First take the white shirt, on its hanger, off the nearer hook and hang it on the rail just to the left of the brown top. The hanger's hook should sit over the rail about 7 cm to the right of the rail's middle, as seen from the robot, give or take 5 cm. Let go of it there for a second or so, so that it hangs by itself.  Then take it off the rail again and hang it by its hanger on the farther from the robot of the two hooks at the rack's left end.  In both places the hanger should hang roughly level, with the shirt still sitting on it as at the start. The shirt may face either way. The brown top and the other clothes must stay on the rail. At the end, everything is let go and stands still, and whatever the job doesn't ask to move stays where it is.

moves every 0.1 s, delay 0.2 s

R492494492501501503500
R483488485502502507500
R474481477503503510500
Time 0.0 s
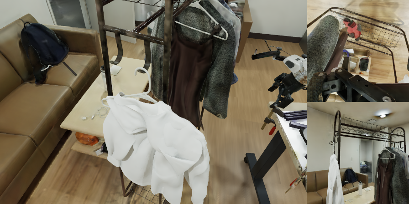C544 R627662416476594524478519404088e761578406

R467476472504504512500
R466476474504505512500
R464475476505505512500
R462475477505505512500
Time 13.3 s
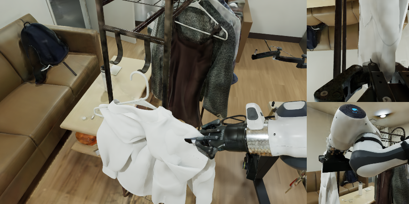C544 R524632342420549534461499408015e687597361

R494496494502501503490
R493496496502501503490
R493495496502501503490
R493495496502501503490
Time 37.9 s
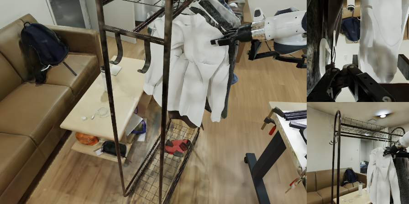C544 R567618472425545548446500416064e718567412

R502499499500500500460
R502499499500500500460
R502499499500500500460
R502499499500500500470
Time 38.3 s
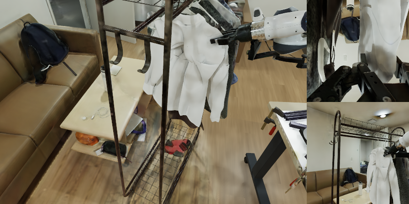C544 R566618472425545548447500415036e717567412

R502499499500500500479
R503499500500500500484
R503499500500500500485
R503499500500500500485
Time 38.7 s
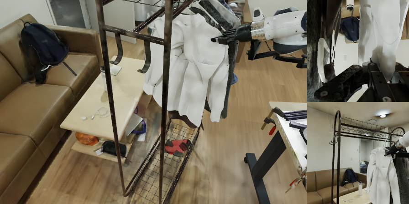C544 R566618472425545547447500415016e718567412

R503499500
R503499500
R503499500
R502500500
R503490498
R504481497499500498490
R504473497
R503471498
R506476498502501498490
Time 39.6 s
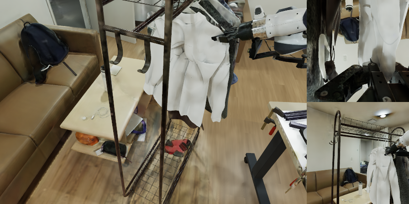C544 R567615471424546546447498415015e719567412

R508481498502501498490
R513488495502501497490
R518493493502501497490
R522498490502501497490
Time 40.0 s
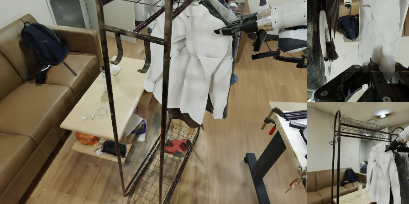C544 R568607470424546546447497415015e724567412

R525501489502501497490
R525505489502501497490
R524507490502501497490
R520507492502501498490
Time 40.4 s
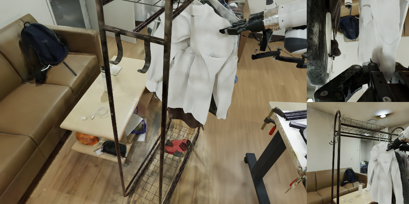C544 R573606468424546546447498415015e730567410

R515508494502501498490
R511508496502501498490
R507508497
R505507498
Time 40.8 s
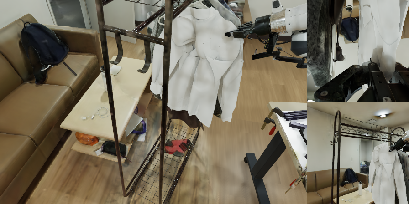C544 R579608465424547546447498415015e735568407

R504506498
R504505498
R503503499
hold
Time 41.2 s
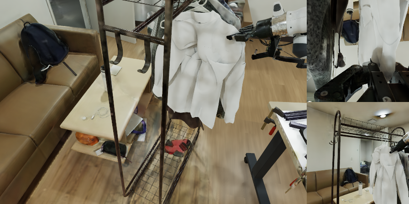C544 R581611464425548546448499415015e736569406

hold
R499497500
R498496500
R498497501
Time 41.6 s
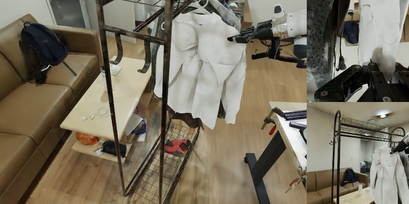C544 R582613464425548546447500415015e737569406

R498497501
R498497501
R498497501
R498497501
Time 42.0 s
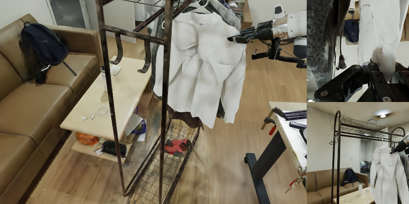C544 R582612464425547547447500415015e737569405

R498498501
R498499501
R498500501
hold
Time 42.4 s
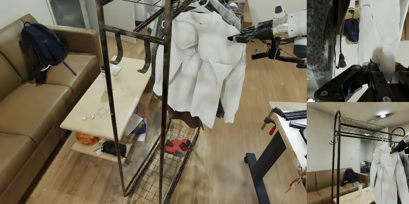C544 R582612464425547547447500415015e737569405

hold
R498501500
R498501500
R498501500
R499501500
R499501500
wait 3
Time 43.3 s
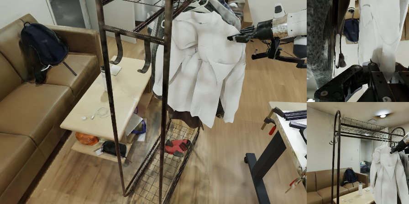C544 R582612464425547547447500415015e737569405

hold
R505501498500497500490
R510502496500494500490
R518504492500488500490
R527507488500484500490
R536509484500479500490
R543509479499476500490
R546508475499473501490
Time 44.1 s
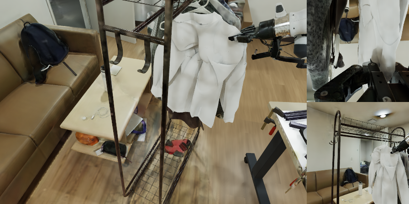C544 R584612463421546540455500411015e741570410

R548507470499471501490
R548506466498470501490
R548505463498469500490
R546498459497468500490
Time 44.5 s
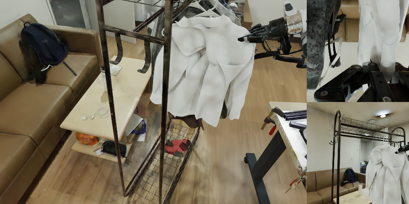C544 R594612461414545523476502403015e757577427

R544492455497467500490
R541485450497465501490
R539480446497464501490
R534480441497464502490
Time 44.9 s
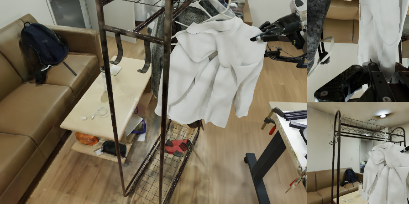C544 R604609457412547502499502400015e773597449

R529481439498464502490
R519488450498472502490
R510495447498476501490e485525530
R503500444499478501490e483509522
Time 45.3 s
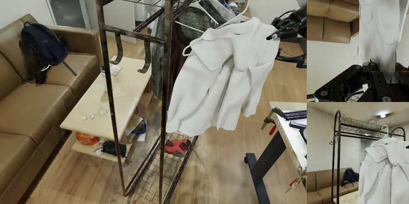C544 R613602445414546477526501403015e778617464

R499504439500479500490
R492506437501483500490
R485507437501486499490
R480508438500489500490
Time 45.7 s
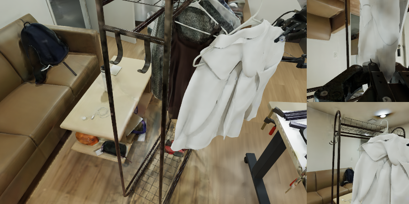C544 R614600434418545463541500409015e773621471

R483506451499492500490
R480508452499495500490
R477508452498498499490
R474508448
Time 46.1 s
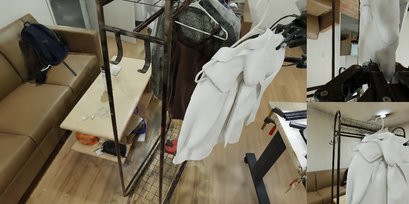C544 R609601421421545458548502412015e767615473

R479509456
R476511456499500499490
R473511457499501499490
R470510455499502500490
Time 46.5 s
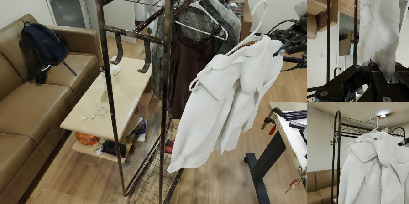C544 R603601410421545458547501412015e761605471

R475510462
R472511462500502499490
R470510463500504499490
R466510460499505500490
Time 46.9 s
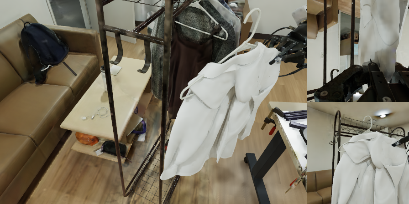C544 R597603401420545460545501411015e754594465

R472509467500504500490
R470514469500504499490
R468517471500506499490
R465519470500507500490
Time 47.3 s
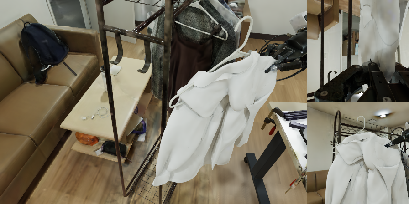C544 R589605390419545463542500409015e746583456

R472516476500506500490
R469519476500506500490
R467520476500506500490
R464521473499507500490
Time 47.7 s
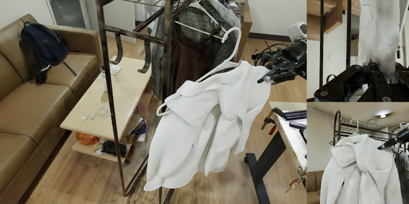C544 R582609382417546467537500407015e738574443

R471517479499506500490
R468519478499506500490
R467518479499507501490
R474514485499506501490
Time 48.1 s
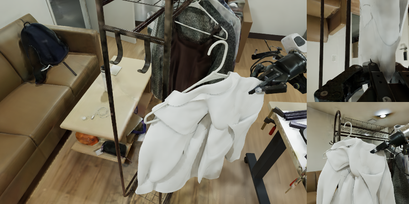C544 R574614375416546473531501405015e730568427

R474513485499505501490
R478511489498504501490
R483506493498503501490
R483504493498504501490
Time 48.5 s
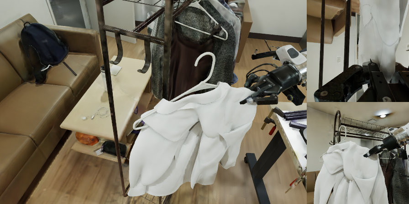C544 R567620369414546478526501403015e723567414

R483504493498504501490
R481504490498505502490
R481506490498505501490
R479506489498506501490
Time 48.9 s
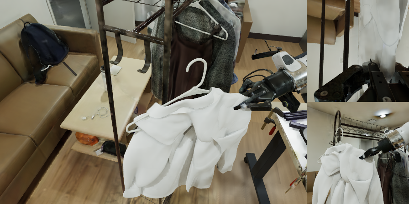C544 R562622366414547481523501403015e718567405

R480506491499506501490
R485503495499505502490
R481502495499506502490
R484500498500506502490
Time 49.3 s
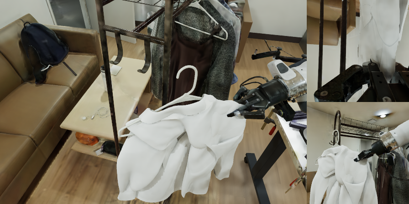C544 R557626361413547483519500402015e713569397

R477502494501509502490
R470505490501511502490
R474506493502511502490
R469509493504513501490
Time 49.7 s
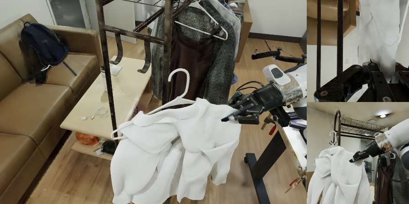C544 R551626357413546485516497401015e708571392

R463510493504515501490
R455509491504517501490
R462507495504514502490
R458508495504515502490
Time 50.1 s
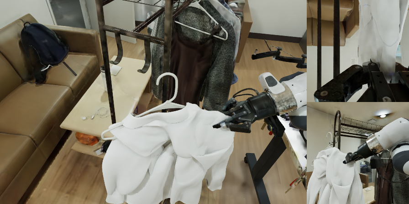C544 R544628352412547492508497400015e703576382

R455508495503516502490
R448507494503518502490
R457504495503514502490
R454505496504514503490
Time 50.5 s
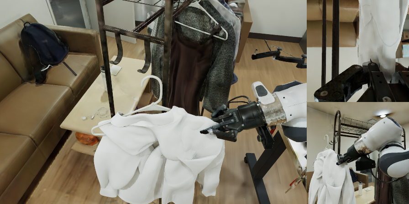C544 R534630349412547503495497400015e697583372

R451505498503515502490
R445504500503517502490
R455502500503514502490
R455502502503513503490
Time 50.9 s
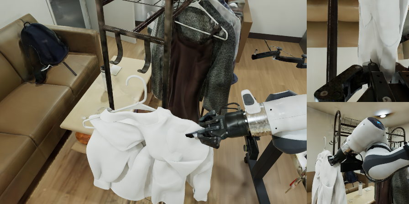C544 R523632347413548515482498402015e689592365

R457503503502513502490
R459502505502512502490
R462501504502511502490
R471501502502508502490
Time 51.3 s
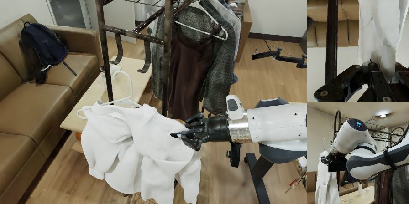C544 R512633348416547526470499405015e679602362

R475501502502507501490
R479501502502506501490
R481501502502505501490
R483501503501504501490
